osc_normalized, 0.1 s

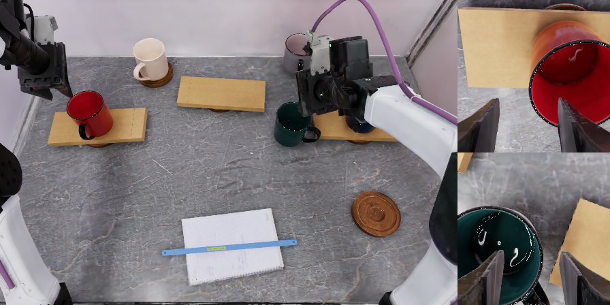R 475 -194 116, 67 22 -71, 30 -95 0, 41. L 477 391 157, 38 3 -92, 9 -100 0, 40. Camera 1 -5 718, 49 0 -87, 0 -100 -1

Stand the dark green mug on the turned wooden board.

[0.002, 0.001, -0.056, 0.001, 0.009, -0.002, 0.02, 0.000, 0.000, 0.000, 0.000, 0.000, 0.000, 0.03]
